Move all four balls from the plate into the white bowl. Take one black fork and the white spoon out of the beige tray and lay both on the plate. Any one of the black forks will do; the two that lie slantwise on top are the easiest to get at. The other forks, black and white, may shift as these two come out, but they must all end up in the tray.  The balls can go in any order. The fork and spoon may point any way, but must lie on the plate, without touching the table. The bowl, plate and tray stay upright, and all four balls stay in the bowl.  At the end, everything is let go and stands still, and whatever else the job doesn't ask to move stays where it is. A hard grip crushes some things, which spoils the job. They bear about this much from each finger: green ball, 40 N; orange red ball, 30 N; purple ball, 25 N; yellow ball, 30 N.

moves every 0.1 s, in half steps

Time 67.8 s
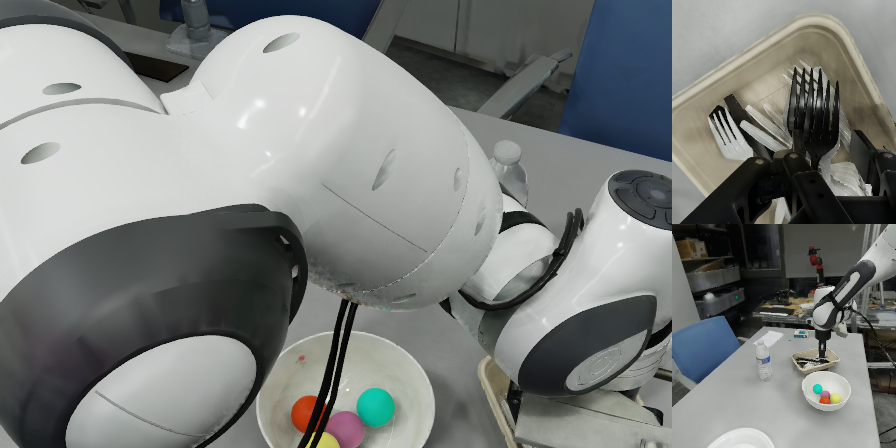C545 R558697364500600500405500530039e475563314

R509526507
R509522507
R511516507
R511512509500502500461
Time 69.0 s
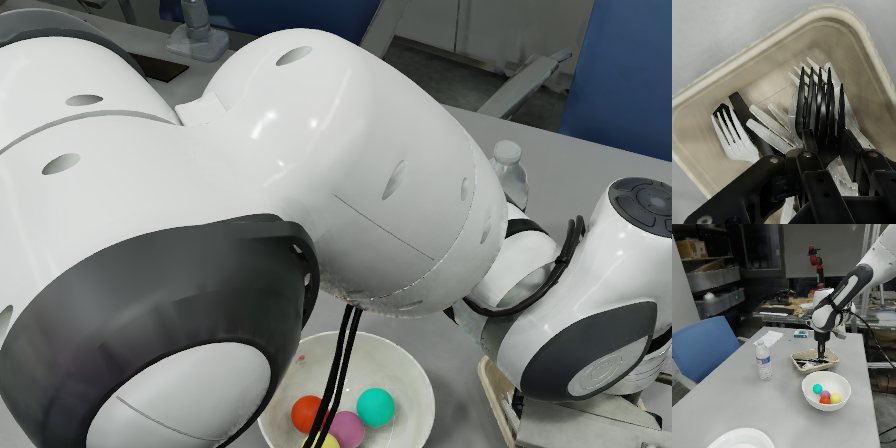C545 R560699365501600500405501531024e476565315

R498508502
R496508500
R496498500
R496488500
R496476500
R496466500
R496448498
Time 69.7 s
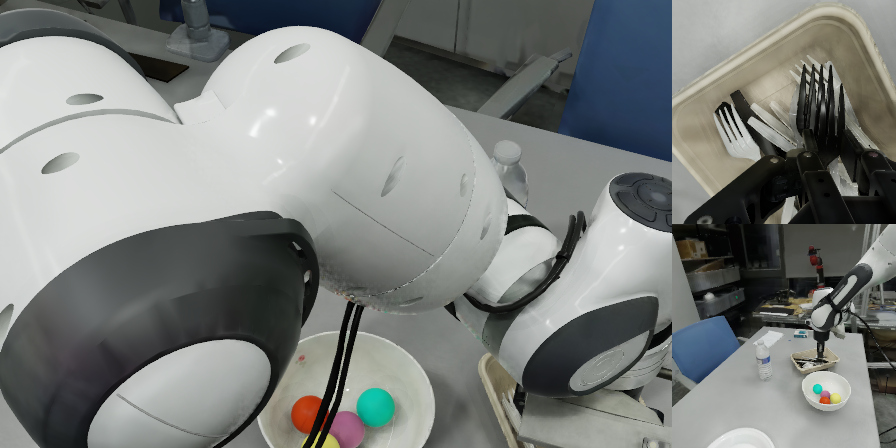C545 R561698366501600500405501531024e476565315

R494430494
R489418493
R487410491
R483420489
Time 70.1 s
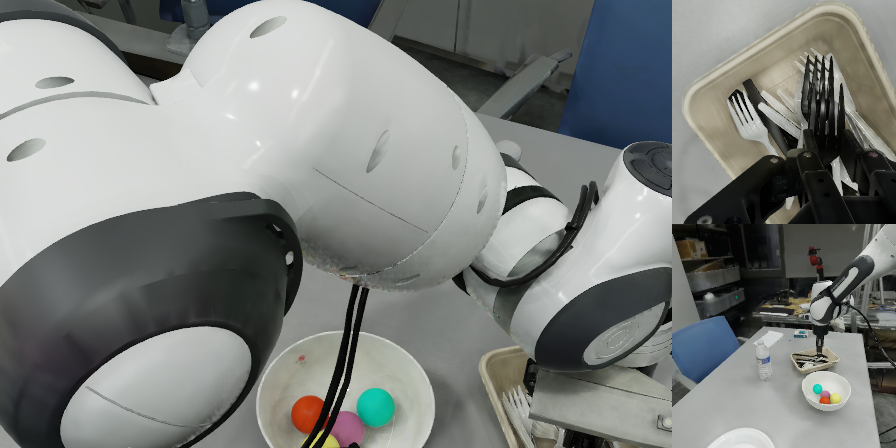C545 R562690366502600500405501531024e475562314

R481434489
R479454490
R477470490
R477478490
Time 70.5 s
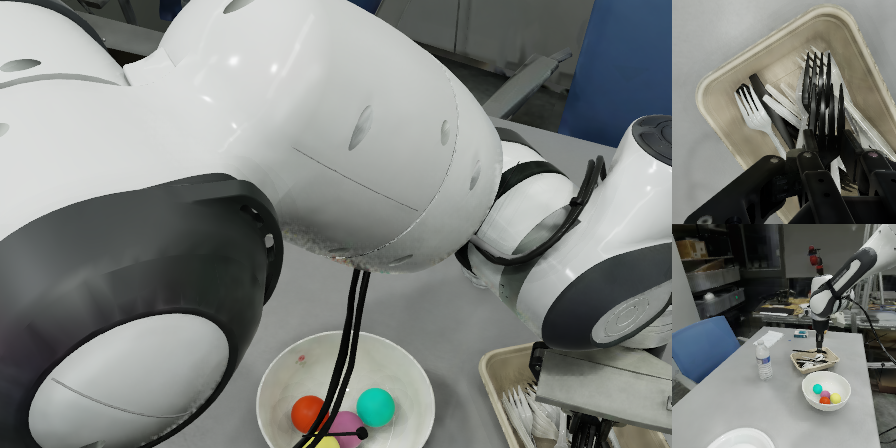C545 R562686366502600500405502530024e473559314

R477480490
R479480490
R483482491
R490488495
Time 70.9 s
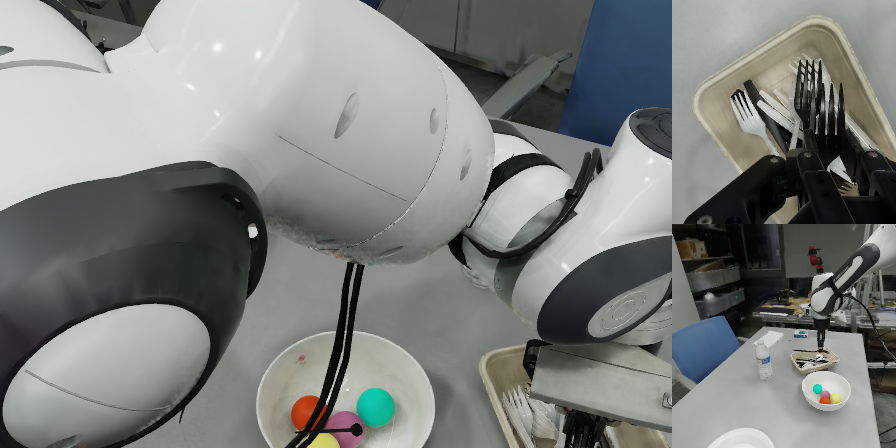C545 R560684365501600499405501530024e472558313

R494496498
hold
R500506502
R504506504
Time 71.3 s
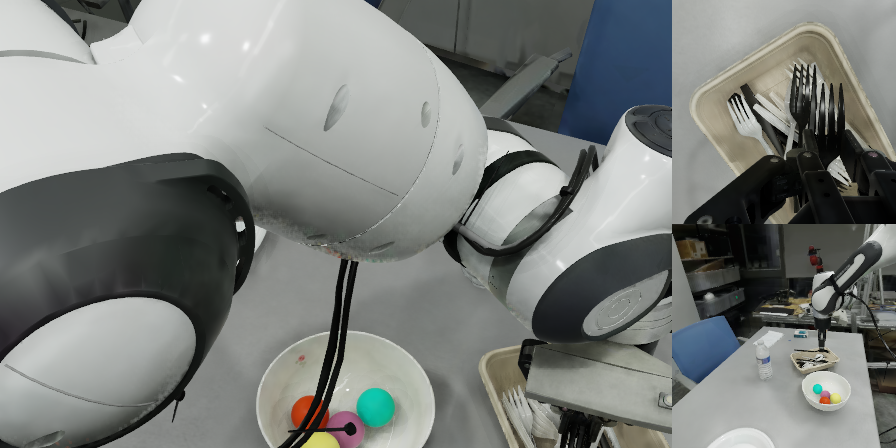C545 R559683365500600499405500530024e471556312

R504504504
R506502504
R506502504
R506502504
R506502504
R506502504
R506502504
R506502504
R506504504
R506504504
R504504502
R502504502
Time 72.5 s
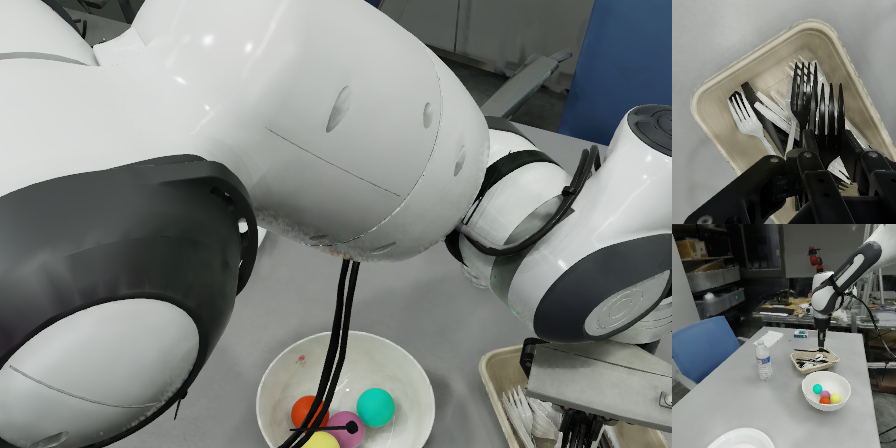C545 R559683365500600499405500531024e471557313

hold
hold
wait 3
R487494509
R473488518500500502490
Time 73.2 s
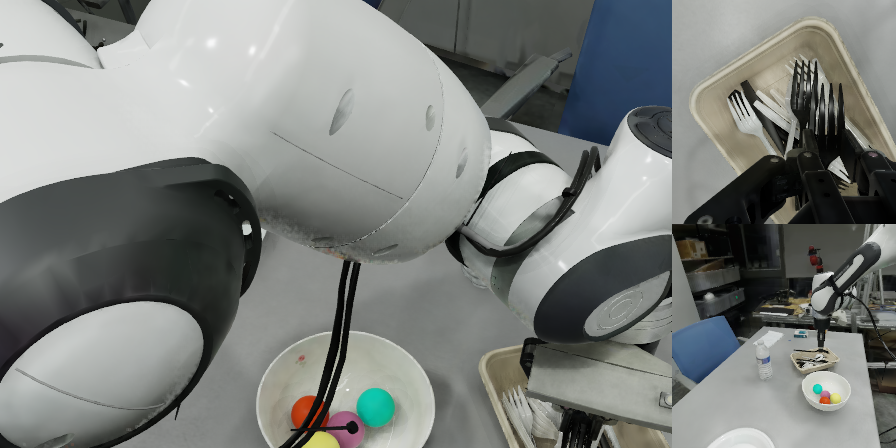C545 R560683365500600500405500531024e471557313

R439474539502502502490
R410460553502504502490
R371452566500508502490
R341446571500510502490
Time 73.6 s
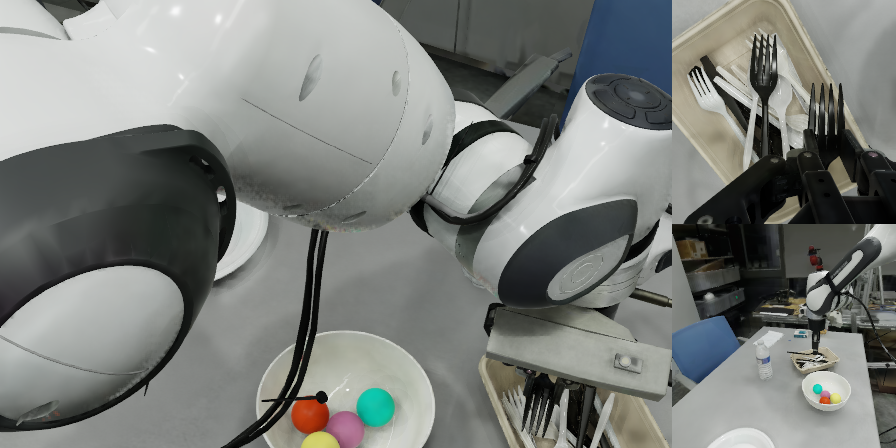C545 R549680376498600502405498531024e467554314

R321456566498510502490
R312468559498510502490
R314478553500510502490
R317484550500512502490
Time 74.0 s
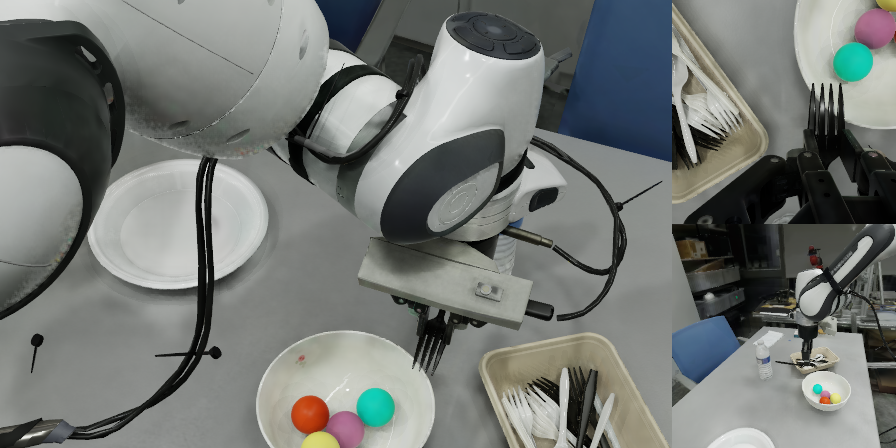C545 R524677390496600503406495534024e457547317

R322486552500512500490
R326486554500512500490
R330486562500512500490
R333486565500512500490
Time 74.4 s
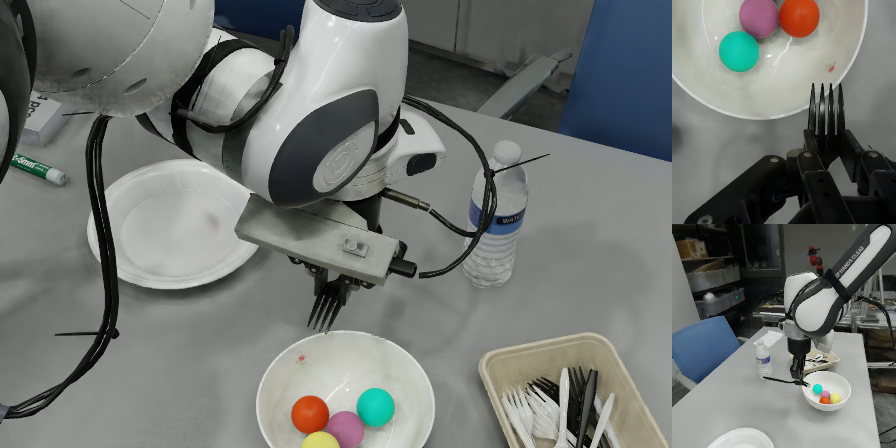C545 R499677403495600504407493537024e448544319

R339488571500512500490
R343488575500512500490
R350490580500512502490
R354492586500510502490
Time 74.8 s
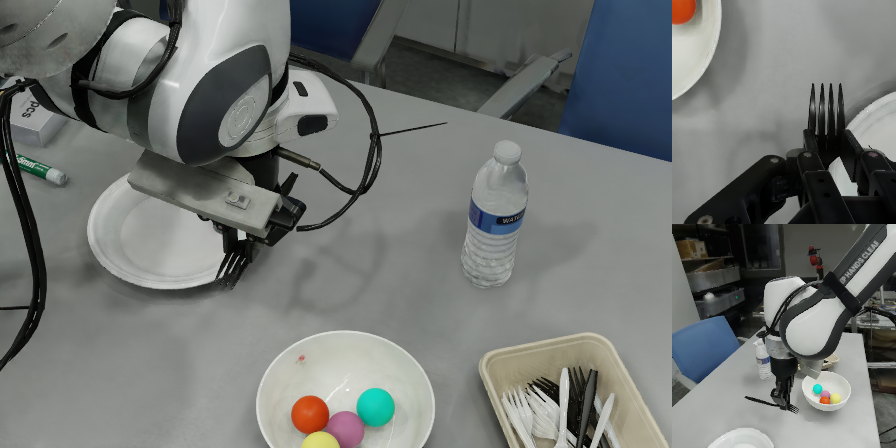C545 R475676417493600506409492540024e442544324

R363494595500510502490
R368498607500512502490
R378518608500512502490
R386536607498510502490
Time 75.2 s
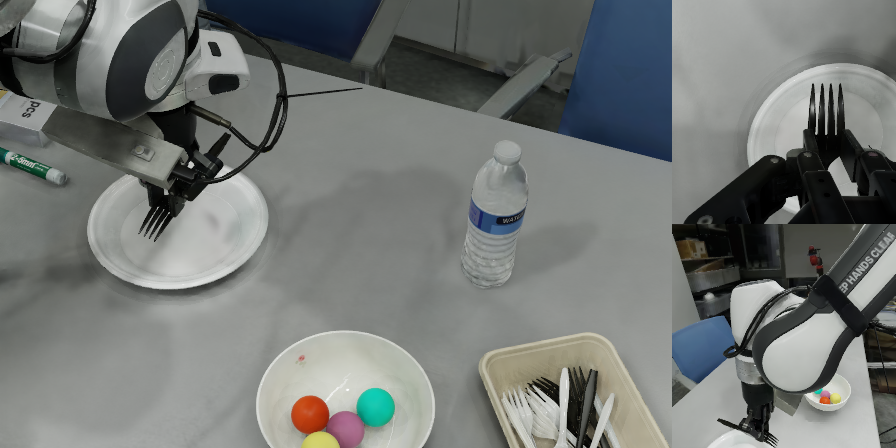C545 R453675433492599509411489544024e437547330

R416576583496508500490
R443610563496506498490
R475616538496504496490
R498610522496502494490
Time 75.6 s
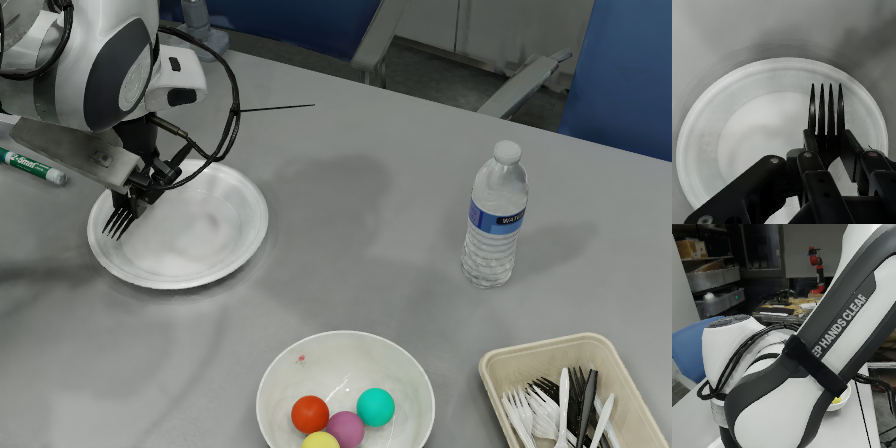C545 R442688442489599508412487545024e436555340

R509582513497502492490
R511554509497502492490
R508526505497502492490
R506510504497502492490
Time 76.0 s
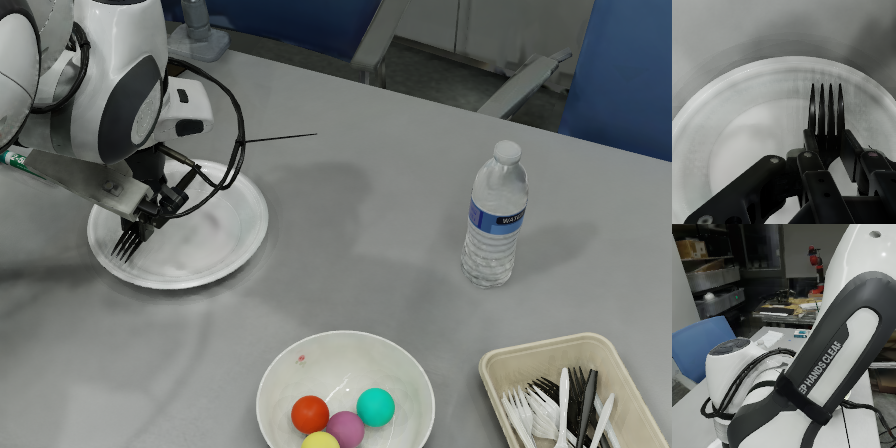C545 R442697444489599508412487546024e438561345

R506502502497500492490
R506500500497500492490
R506502496497500492490
R504502494497500492490
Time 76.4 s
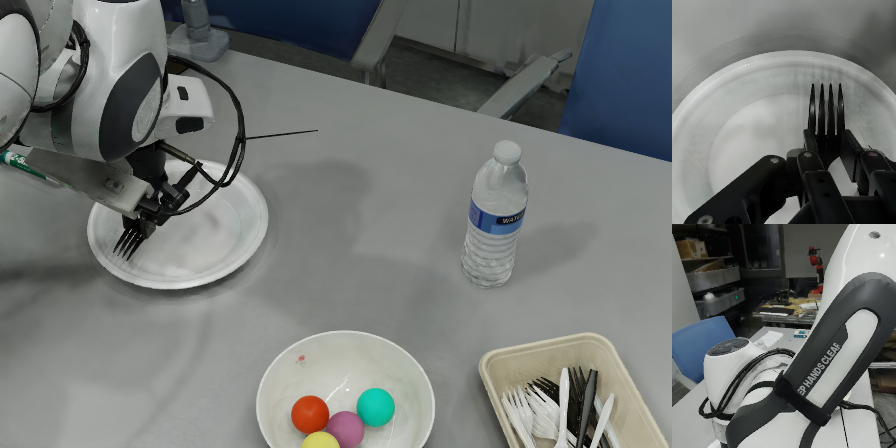C545 R443697444490599508412488546024e437562345

R502502494498500494490
R500500496
R502500496
R504498496
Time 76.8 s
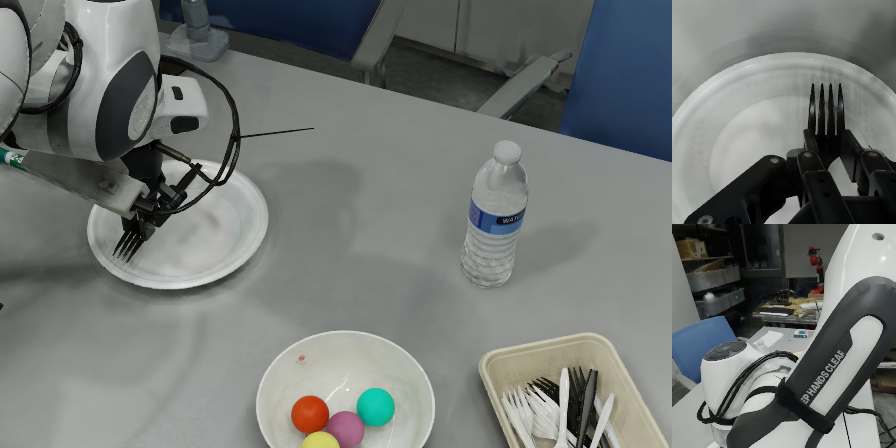C545 R443697444493599507412490546024e436562346

R504498496
R502498496
R500498498
R498498498
R498498498
R498498498
R498498498
R498498498
R498498498
R498498498
R498498498
R498498498
R498498498
R500498498
hold
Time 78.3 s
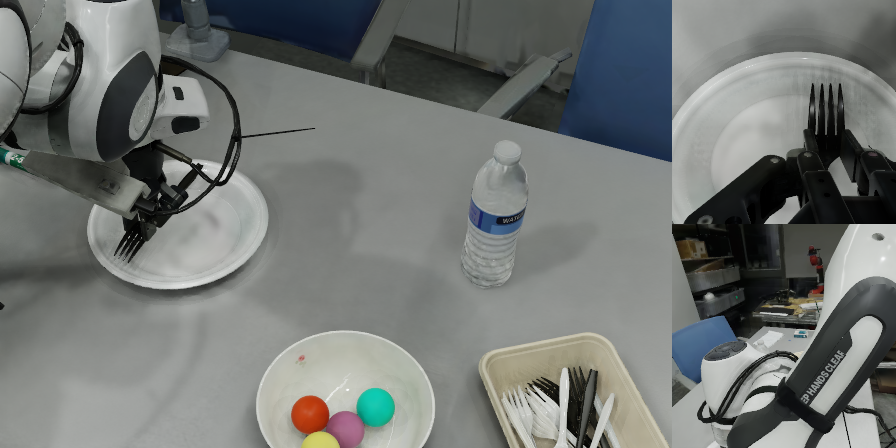C545 R443697444493599507412490546024e436562346

R500498496500500500514
R500498496500500500513
R500498496500500500513
R500498496500500500505
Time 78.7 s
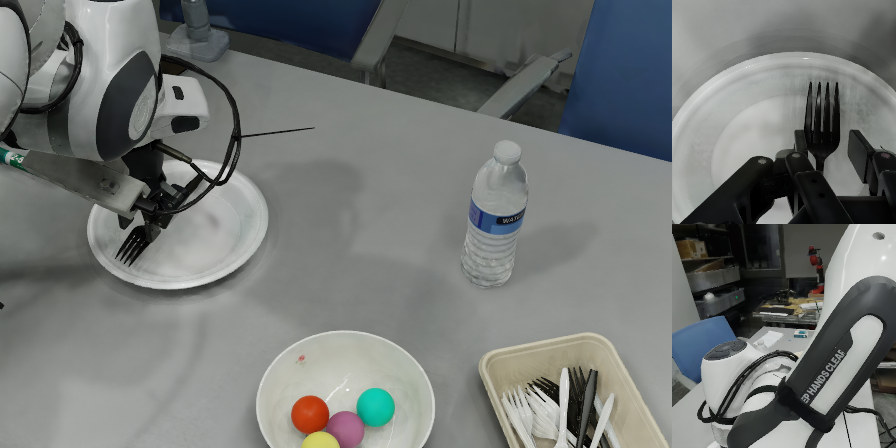C545 R443697444493599507412490546037e436561346

R500500498
hold
R502484498
R504468498
R511432491
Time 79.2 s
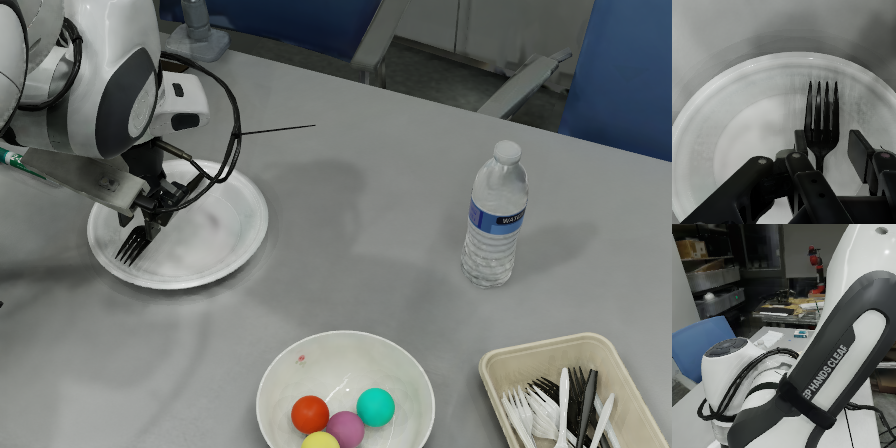C545 R443695444493599508412490546036e436560344

R519400484498498500500
R554396468498494500500
R584402451498492498500
R619436434498490498500
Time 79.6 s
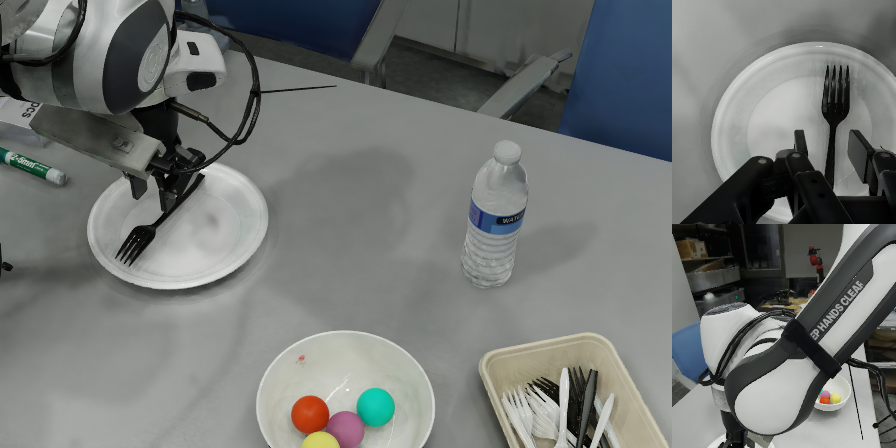C545 R452680440495600507411492545036e437553337

R638470423498488500500
R648494420498488502500
R650506424498488502500
R649506428498488500500
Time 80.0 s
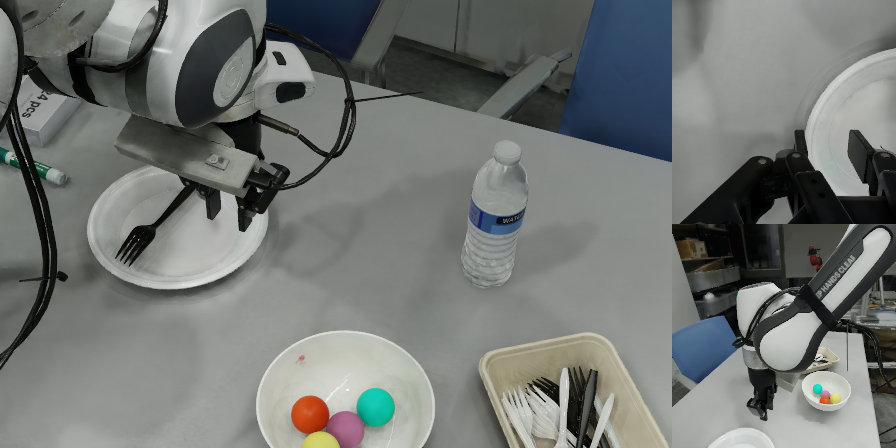C545 R476678428496600504409494541036e444549330

R647502432498488500500
R645500436498486500500
R648498438500486500500
R652496442500486500500
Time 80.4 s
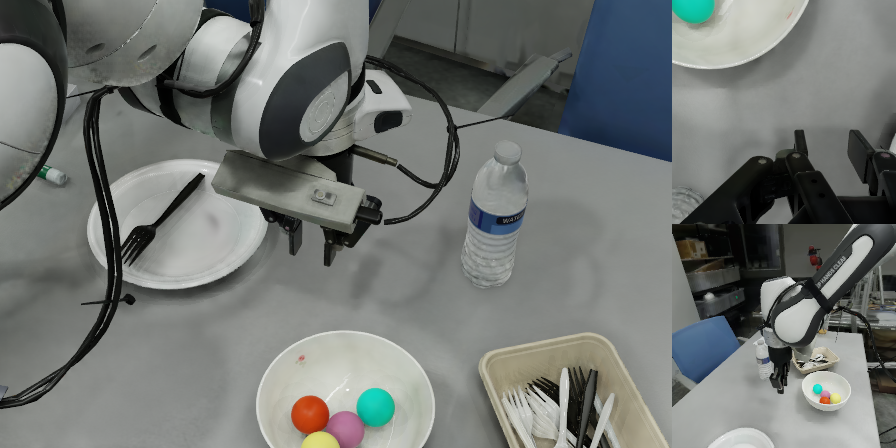C545 R499678415497600502407496536036e450549326

R654498446500486500500
R657502450500488500500
R659508453500488500500
R663516457500486502500
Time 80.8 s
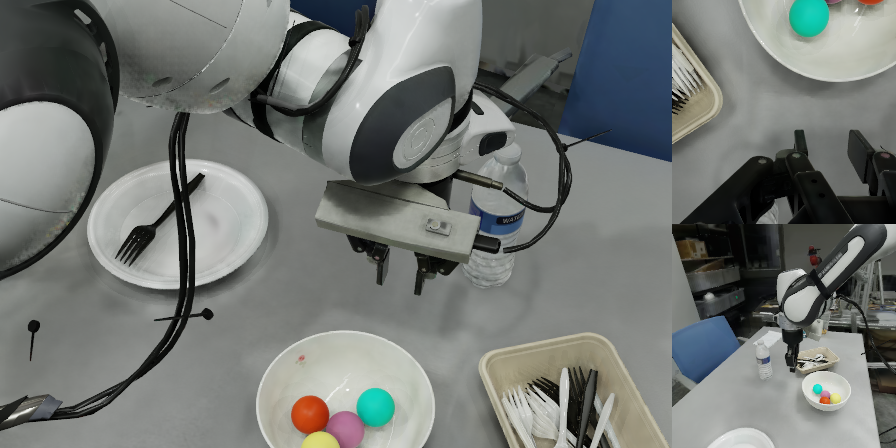C545 R522676402499600501405498532036e457551322

R667518457500486500500
R669520459500486500500
R671522458500486500500
R662540463500486500500
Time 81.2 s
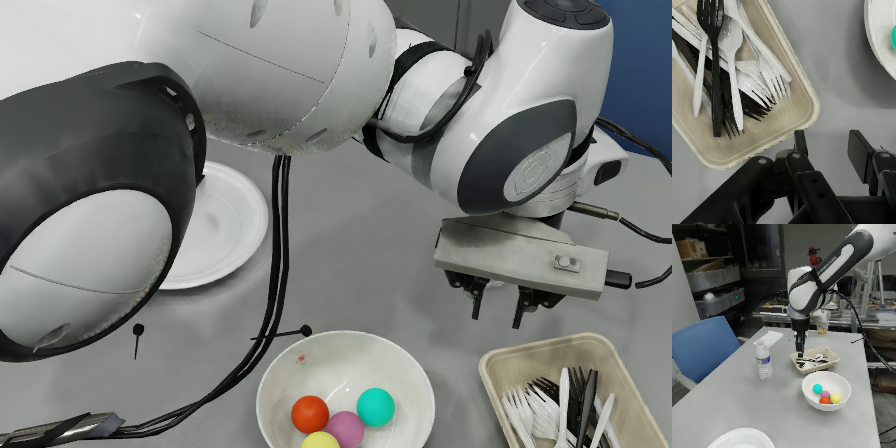C545 R545676391499600500404499527036e466557320

R652558468500486500500
R615580487500488498487
R582594502500488498487
R549586516500490498490
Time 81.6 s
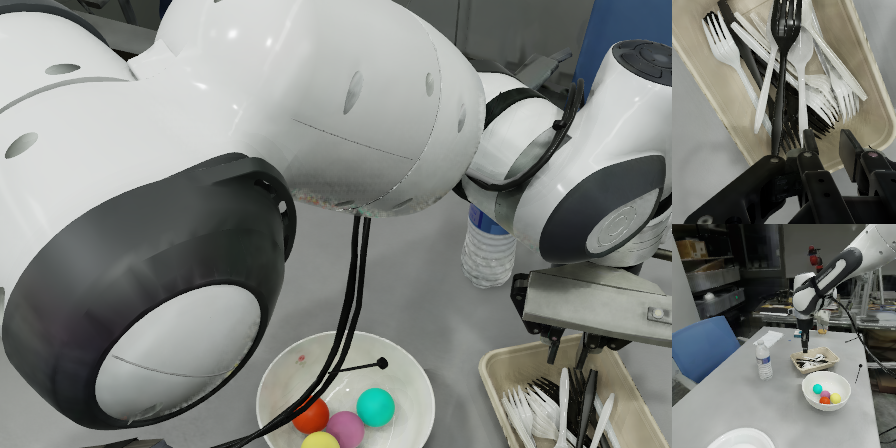C545 R560682384499600500403499524024e473565320

R534570525500490498500
R528544526502492496500
R528526526502494494500
R524516524502494494500
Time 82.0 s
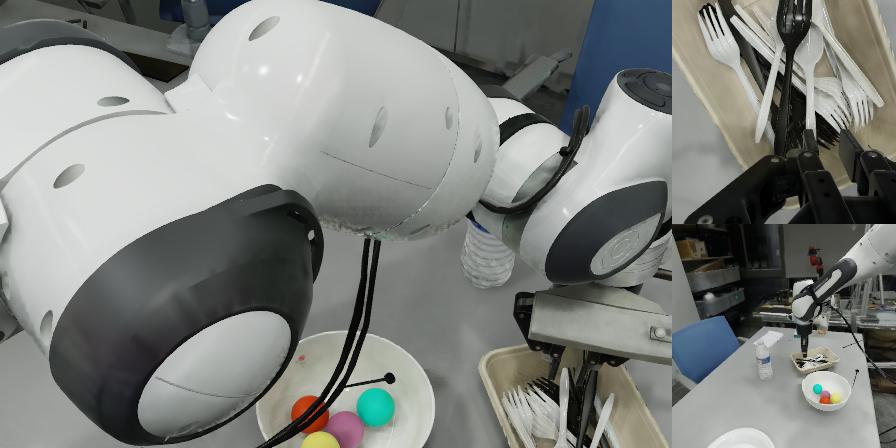C545 R561689385497600499403498523023e476570322

R522514522502494494500
R520514521502494494500
R520516519502494496500
R517516517
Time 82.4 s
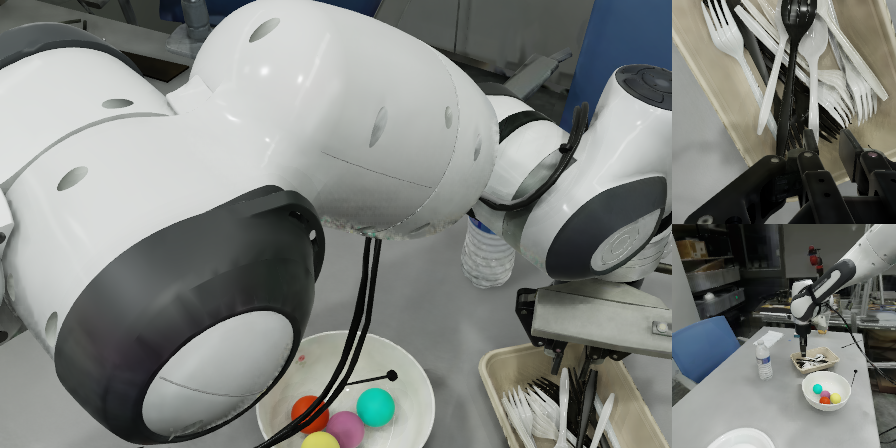C545 R562689387499600499402499521023e477571322

R515514511
R510510505
R506504502
hold
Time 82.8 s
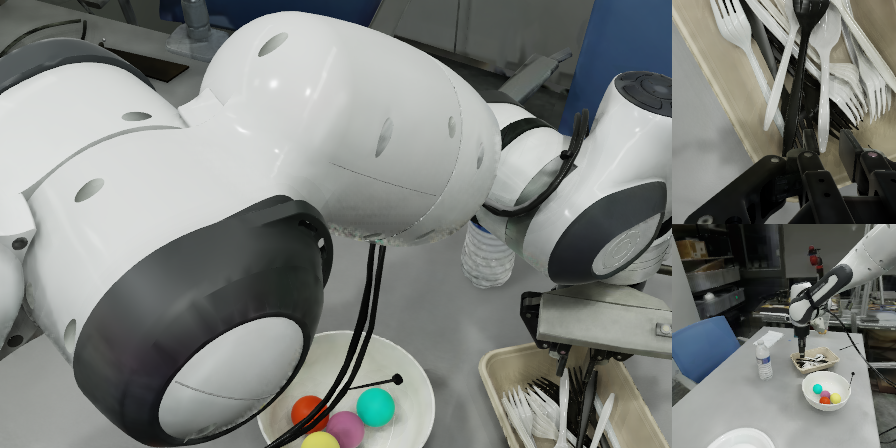C545 R564692388500600499402500520023e477574324

R500494498
R496494498
R494496498
R494498498
R494498498
R494498498
R494498498
R494498498
R494498498
R494498498
R494498498
R494498498
R494496496
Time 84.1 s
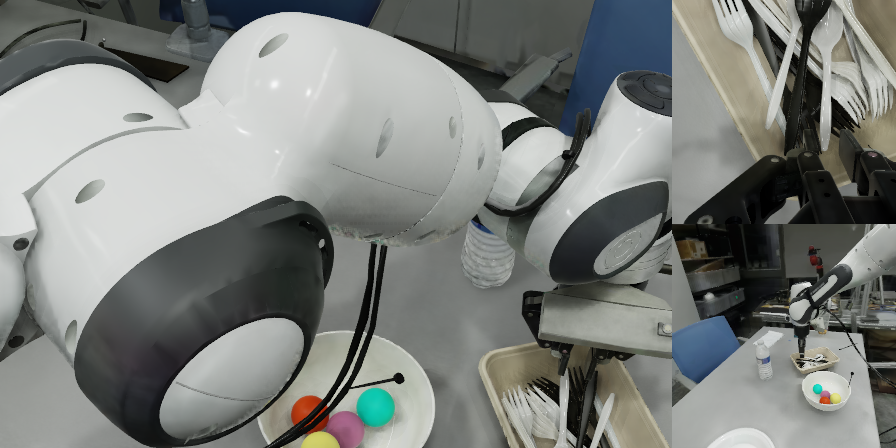C545 R564691388500600500402500520023e477574324

R496496498
R496496498
R498496498
hold
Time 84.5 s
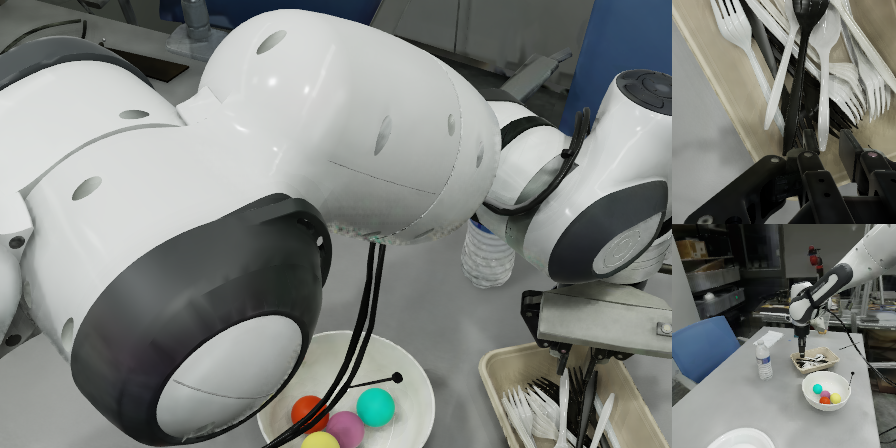C545 R564691388500600500402500520023e477574324

hold
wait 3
R498512500
R496524500
R496536502500498500500
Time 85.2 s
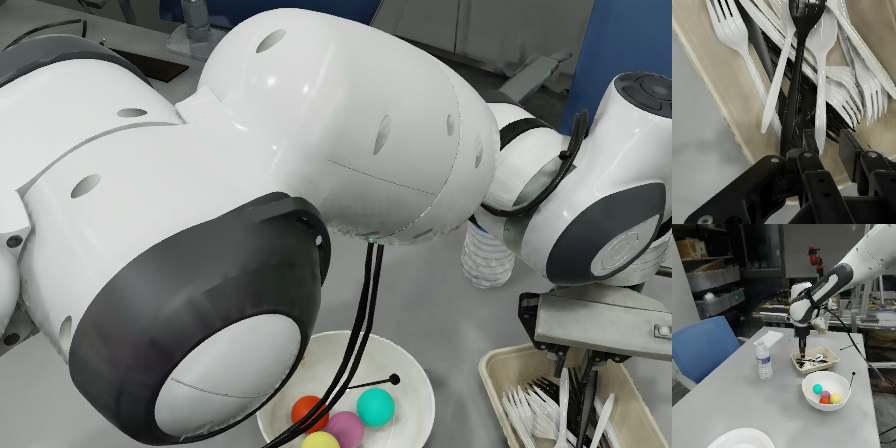C545 R563692387499600499402499520023e477573323

R498546504
R505546508
R511544511
R513534513504498496500
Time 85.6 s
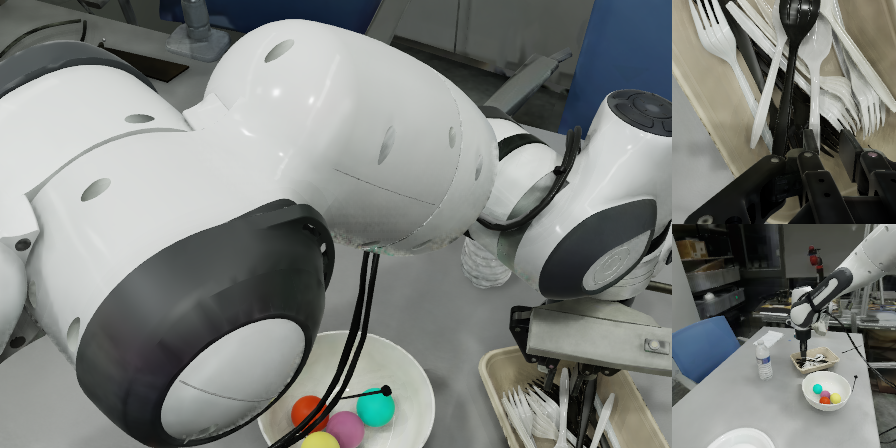C545 R561696386498600498402498520023e477574324

R515526513504498496500
R517518515504498494500
R517514515504498494500
R515520513
